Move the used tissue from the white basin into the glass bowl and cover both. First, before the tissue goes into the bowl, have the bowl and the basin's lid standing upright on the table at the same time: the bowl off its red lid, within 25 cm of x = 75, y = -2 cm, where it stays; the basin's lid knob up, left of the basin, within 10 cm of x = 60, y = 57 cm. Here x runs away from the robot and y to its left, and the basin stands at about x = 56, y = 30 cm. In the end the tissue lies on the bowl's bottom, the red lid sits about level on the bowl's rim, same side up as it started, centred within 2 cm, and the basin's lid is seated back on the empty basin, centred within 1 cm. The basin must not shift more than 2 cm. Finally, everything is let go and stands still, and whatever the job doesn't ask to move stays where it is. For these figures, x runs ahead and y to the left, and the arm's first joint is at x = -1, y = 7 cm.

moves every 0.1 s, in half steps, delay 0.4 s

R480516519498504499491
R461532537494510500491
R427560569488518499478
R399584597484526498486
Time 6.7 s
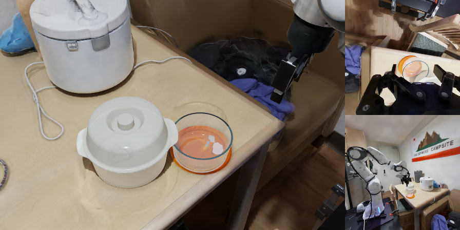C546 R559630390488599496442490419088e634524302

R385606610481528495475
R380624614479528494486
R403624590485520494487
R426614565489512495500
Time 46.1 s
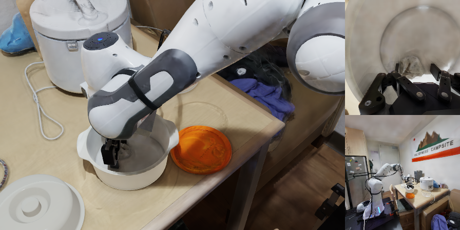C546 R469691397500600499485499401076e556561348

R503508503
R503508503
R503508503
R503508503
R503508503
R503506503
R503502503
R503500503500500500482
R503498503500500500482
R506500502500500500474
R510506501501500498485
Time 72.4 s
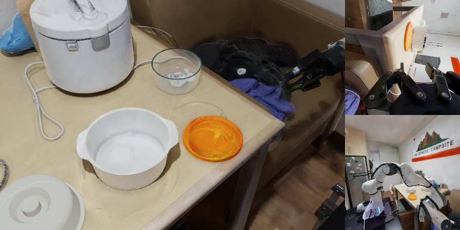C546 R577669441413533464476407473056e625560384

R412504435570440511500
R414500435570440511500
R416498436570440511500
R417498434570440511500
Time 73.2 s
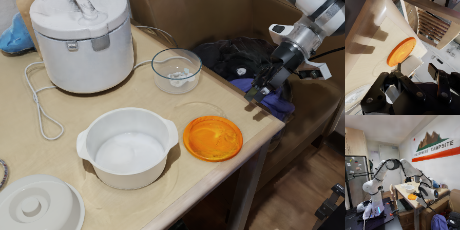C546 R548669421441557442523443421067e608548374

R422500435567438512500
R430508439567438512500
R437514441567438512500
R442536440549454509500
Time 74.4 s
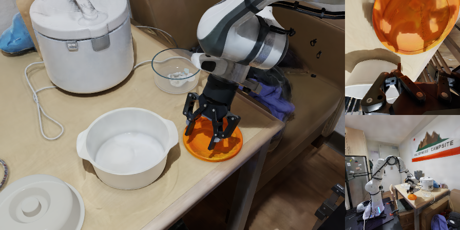C546 R518680396468585458576496435067e592539359

R488500507504500507500
R491500504
R494500500
hold
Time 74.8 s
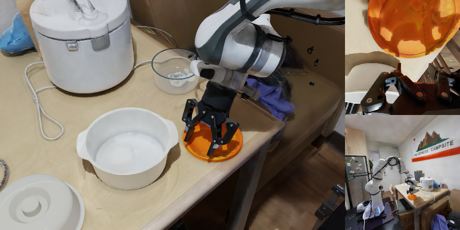C546 R518682396468585459576497435067e591540360

hold
hold
hold
hold
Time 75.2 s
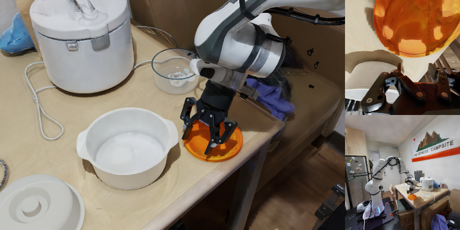C546 R517682396465585460576500435067e591540360

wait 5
R497510497
R494518492
R491526489
R487530488
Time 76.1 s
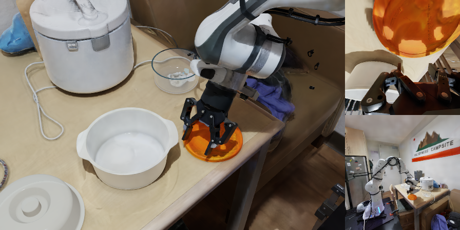C546 R517682396465585460576500435067e591540361

R487532488
R485532488
R488524492
R490514497
R492506500
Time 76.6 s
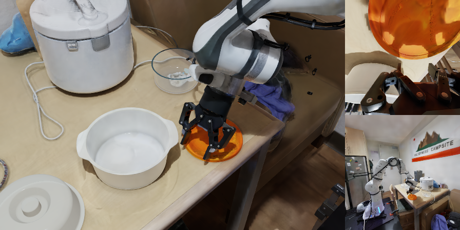C546 R516686394465585460576500435067e591542362

R491502502
R491500504
R493500504
R493500504
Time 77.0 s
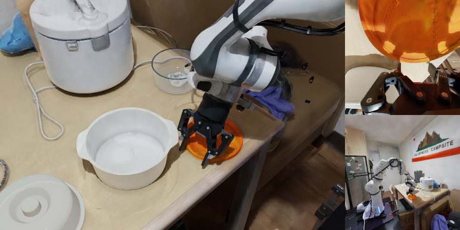C546 R515689393465585459576500435067e590543363

R495500503
R505502514503504497500
R516504525506506493500
R524504534507508489500
R528502535508508488500
R530500535510508486500
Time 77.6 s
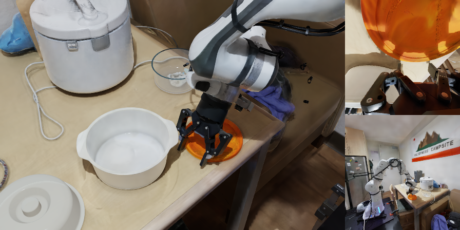C546 R514689393465585460576501435067e589543363

R534500536510508486500
R534498534513510483500
R537496533514510479500
R539494533517510476500
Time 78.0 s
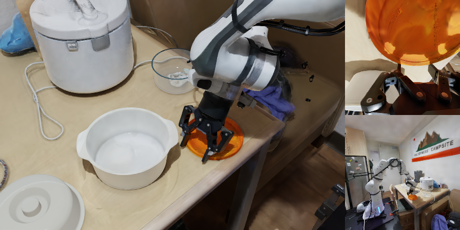C546 R517690398466587465574501432067e589544363

R541496532519510474500
R542496528519512476500
R545496525517512478500
R549494524511512484500
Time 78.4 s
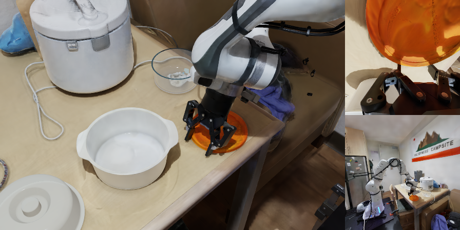C546 R520691404471592472571501429068e587543362

R551494524505512489500
R553494525502512492500
R555494527500512492500
R551494526500512494500
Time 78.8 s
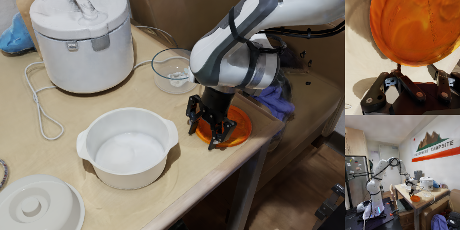C546 R522691410478596481568501426068e585543360

R549494526499512496500
R549494526499512496500
R547494525499512496500
R546494527499512498500
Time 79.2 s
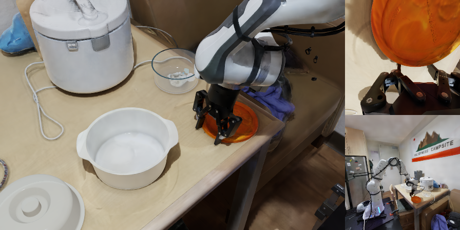C546 R528691414479596484564501423068e586542360

R545494527499512498500
R545494527499512498500
R543494526499512498500
R541494526497512497500
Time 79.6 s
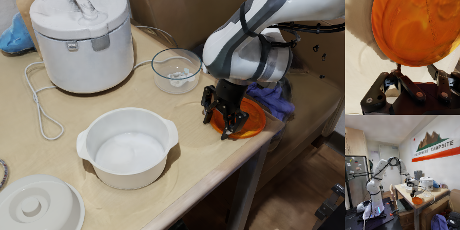C546 R533691419479597485560501420068e588542361

R539494525496512499500
R530494519496510499500
R521494508496508499500
R513496499496504499500
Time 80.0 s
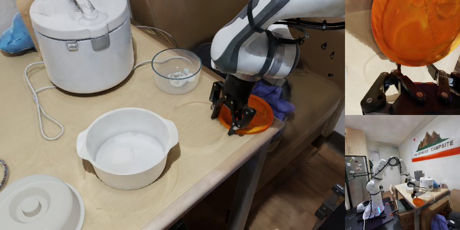C546 R538691423478597487556501417068e589542362

R505496495496504499500
R505496495
R505496495
R505496495
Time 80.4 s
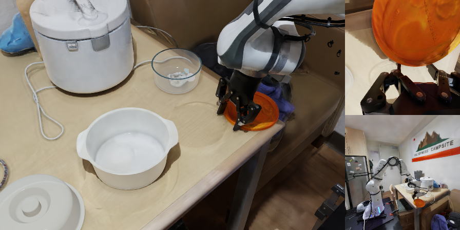C546 R541691426478597488554502416068e591542363

R505496495
R505496495
R503496497
R501496498
R499496498
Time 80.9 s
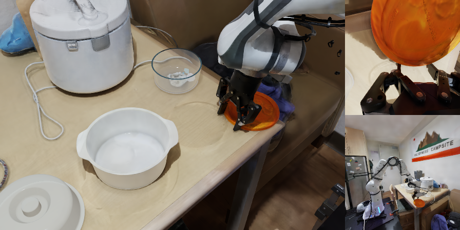C546 R542691426478597487553500415068e591542363

R499496498
hold
hold
hold
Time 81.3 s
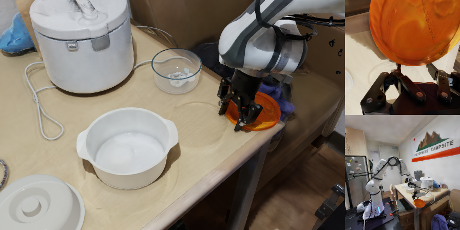C546 R542691426478597486552500415068e591542363

hold
hold
R504472499489510501500
R506446500481520503500
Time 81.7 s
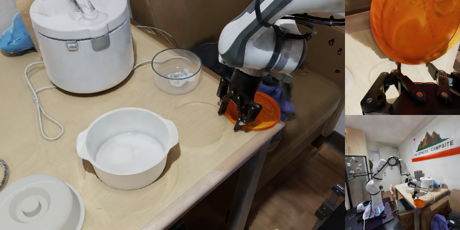C546 R542690426478597486553500415068e592542362

R522424510465534507500
R539416525456546511500
R558432537449556513500
R570456546444562514500
R576480550442564513488
R575496554442566515488
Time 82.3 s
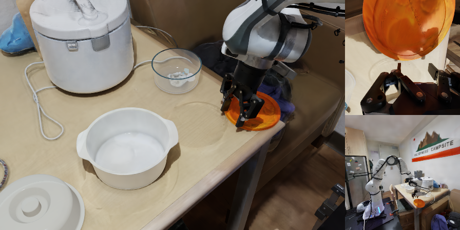C546 R546680425473592473538484409068e597540362

R571508559440566515491
R570514563440566515500
R569514565440564515500
R571514567440564515500
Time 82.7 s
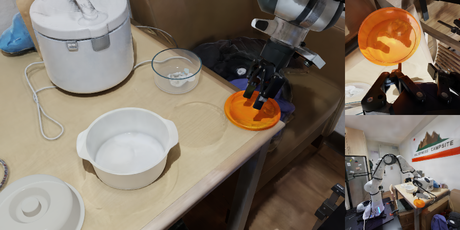C546 R558673428459582460513462409055e604541366

R570514569440564515500
R570514569441564513500
R561526564441564513500
R552538560441564513500
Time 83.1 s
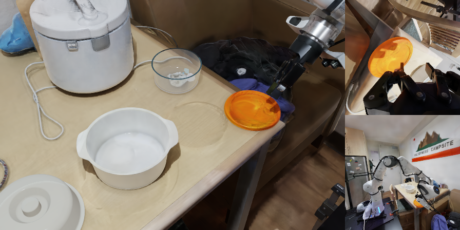C546 R572672434440565453488435425056e613548374

R531566552442562513500
R517590544445558512500
R499598533454548510500
R487598525462538508500
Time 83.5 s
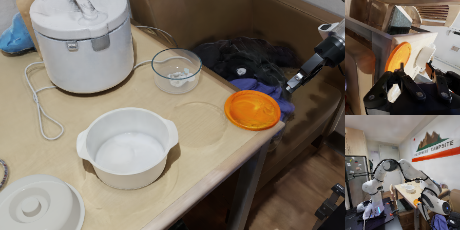C546 R584671440422547459473415455056e622557382

R483572522478524506500
R485546523487514503500
R489526524496508501500
R493516525498506499500
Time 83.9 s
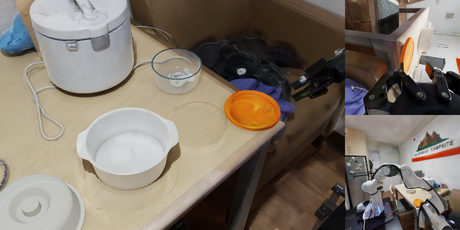C546 R587681442410533471470406485056e628566386

R496514522
R497516518
R496518514
R498520508
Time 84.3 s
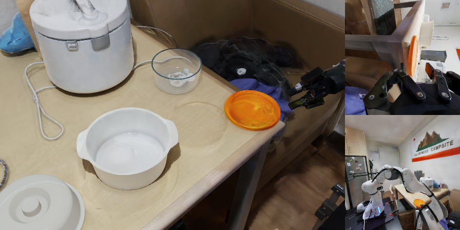C546 R585685443409531473471405492056e629571388

R499516504
R499512502
R501506502
hold
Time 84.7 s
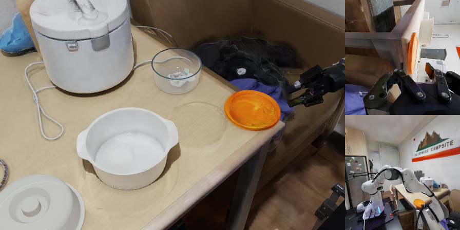C546 R585686445408530475471405493056e629572389

hold
hold
hold
hold
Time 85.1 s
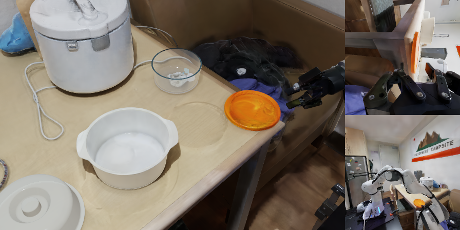C546 R585687445408530475471405493056e629573390

R499498496
R499498496
R499498496
R501498496
R501496496
R501496496
R501496498
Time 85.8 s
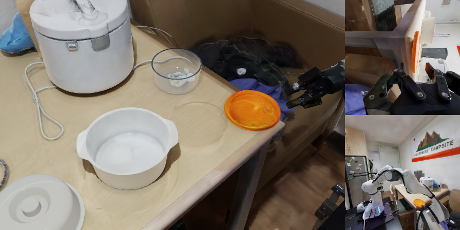C546 R585687446408530475471405493056e628573390

R490502491496500514486
R479508486492500529486
R467510483492500537488
R464516486491502541500
R462516494494502536500
